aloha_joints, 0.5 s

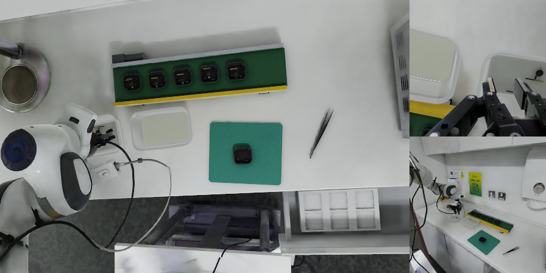R joints 16 5 5 -121 3 128 -2, 527 206 90, 2 4 -100, -35 93 3, 31. Camera 549 -210 917, -1 17 -99, 0 -99 -17
[0.275, 0.079, 0.086, -2.106, 0.046, 2.233, -0.031, 0.35]

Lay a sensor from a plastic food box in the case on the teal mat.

[0.366, 0.238, 0.094, -1.902, -0.014, 2.152, 0.385, 0.35]
